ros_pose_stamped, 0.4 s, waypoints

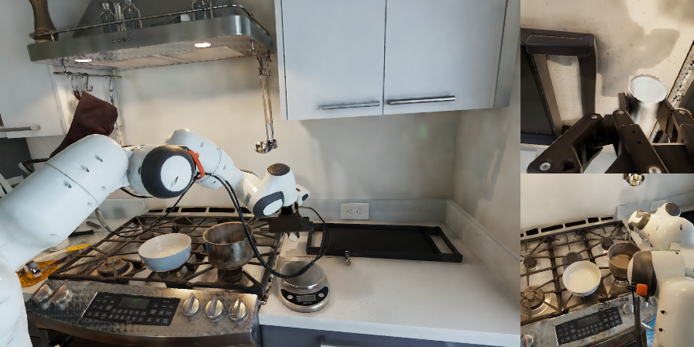R 855 -10 67, 45 16 -88, -45 89 -7, 32. Camera -12 -566 587, 75 61 -25, 61 -79 -8
pose: {position: {x: 0.8552, y: -0.0101, z: 0.0669}, orientation: {x: -0.232, y: 0.942, z: 0.025, w: 0.243}}
gripper: {position: 0.0316}

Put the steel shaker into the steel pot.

pose: {position: {x: 0.8536, y: -0.0103, z: 0.0701}, orientation: {x: -0.232, y: 0.942, z: 0.026, w: 0.242}}
gripper: {position: 0.0001}
